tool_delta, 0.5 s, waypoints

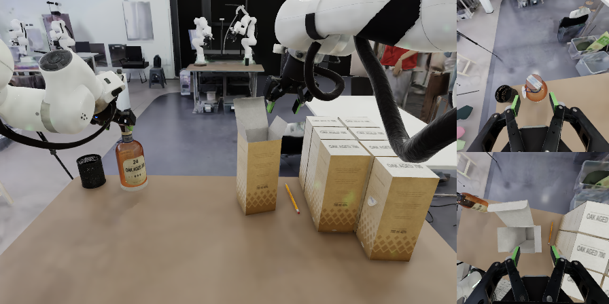R 155 255 804, -20 93 30, 96 13 25, 70. L -348 337 881, 4 71 70, 100 0 -6, 66. Camera 580, 0 43 90, 100 0 0

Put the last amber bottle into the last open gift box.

R502500550500500500499 L493500558500501499490
